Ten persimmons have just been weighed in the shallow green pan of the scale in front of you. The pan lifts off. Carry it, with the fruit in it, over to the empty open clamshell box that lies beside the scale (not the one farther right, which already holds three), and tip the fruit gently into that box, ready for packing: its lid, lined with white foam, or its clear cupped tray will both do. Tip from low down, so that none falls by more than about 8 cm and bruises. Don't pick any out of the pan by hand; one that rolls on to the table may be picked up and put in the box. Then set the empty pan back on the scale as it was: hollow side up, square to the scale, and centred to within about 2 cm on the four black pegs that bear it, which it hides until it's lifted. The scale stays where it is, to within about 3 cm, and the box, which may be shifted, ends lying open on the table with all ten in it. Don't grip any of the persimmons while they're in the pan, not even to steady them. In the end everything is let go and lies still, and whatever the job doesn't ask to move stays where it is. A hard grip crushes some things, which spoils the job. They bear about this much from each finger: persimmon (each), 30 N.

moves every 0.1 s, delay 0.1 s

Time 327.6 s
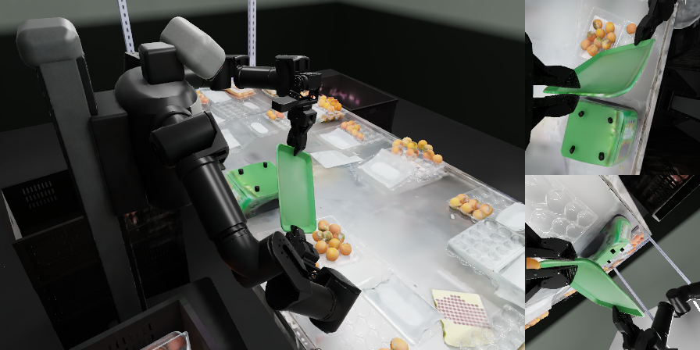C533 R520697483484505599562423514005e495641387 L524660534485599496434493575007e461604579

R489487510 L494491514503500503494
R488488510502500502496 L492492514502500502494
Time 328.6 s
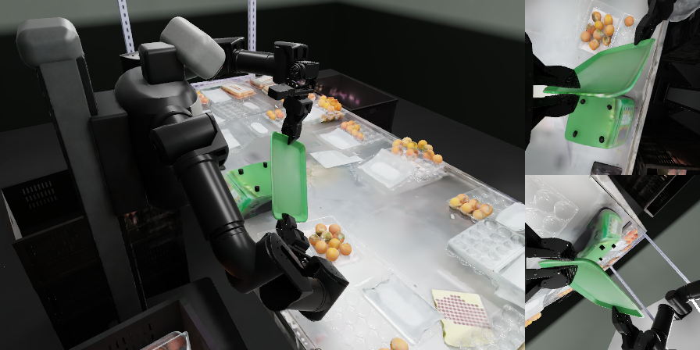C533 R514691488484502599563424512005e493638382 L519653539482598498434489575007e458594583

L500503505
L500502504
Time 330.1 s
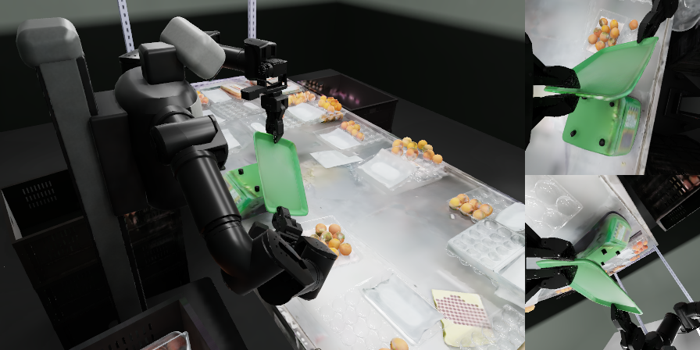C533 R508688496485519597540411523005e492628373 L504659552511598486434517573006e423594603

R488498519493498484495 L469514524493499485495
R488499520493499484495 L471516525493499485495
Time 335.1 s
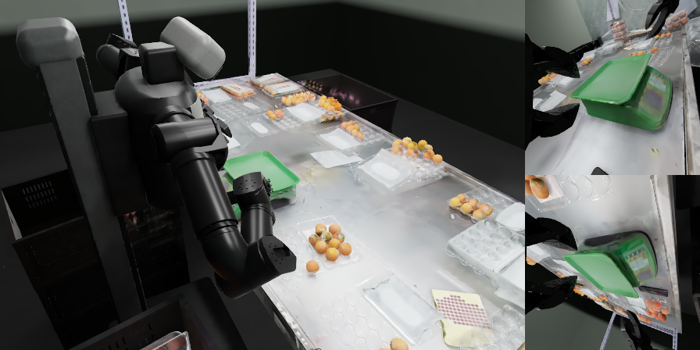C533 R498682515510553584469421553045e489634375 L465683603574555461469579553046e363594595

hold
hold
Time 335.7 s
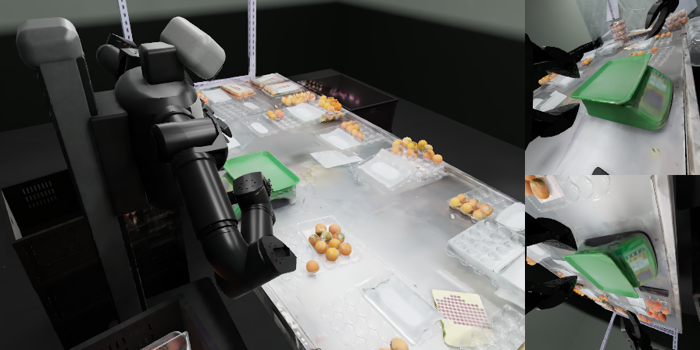C533 R498682515510553584469421553045e489634375 L465683603574555461469579554046e363594595

hold
hold
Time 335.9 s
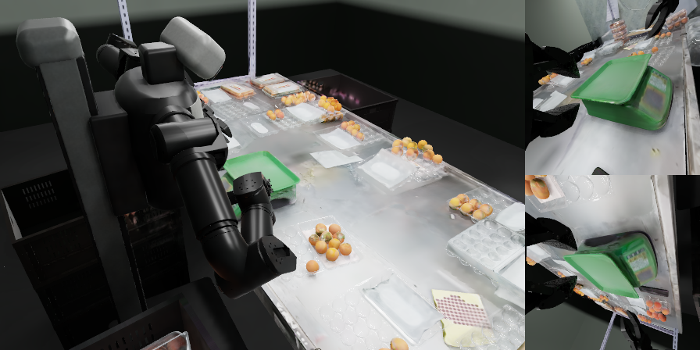C533 R498682515510553584469421553045e489634375 L465683603574555462469579554046e363594595

hold
hold
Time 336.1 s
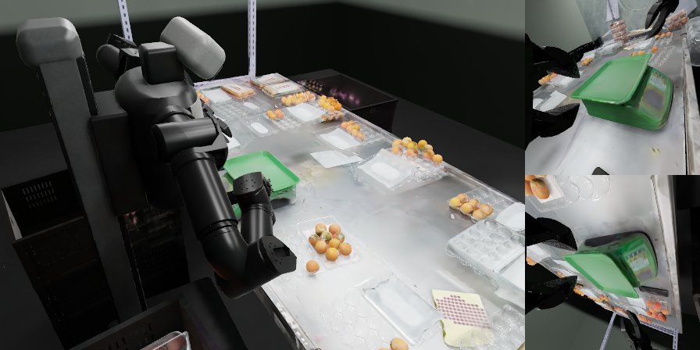C533 R498682515510553584469421553045e489634375 L465683603574555462469579554046e363594595

hold
hold
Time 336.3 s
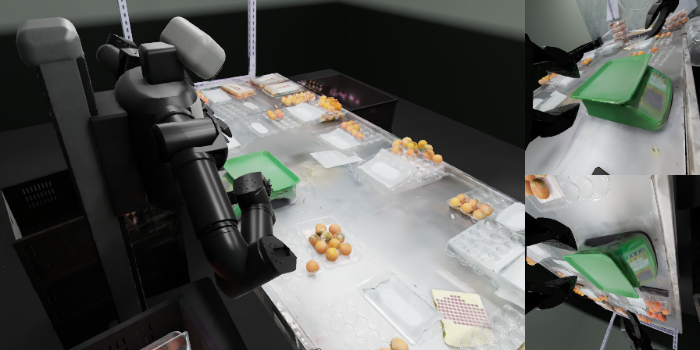C533 R498682515510553584469421553045e489634375 L465683603574555462469579554046e363594595

done
